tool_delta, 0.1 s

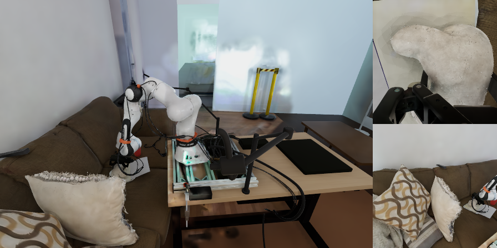R -533 925 1118, -27 96 -7, -95 -28 -15, 75. Camera 992, 0 43 90, 100 0 0

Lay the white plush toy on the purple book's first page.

R499503493498498495461
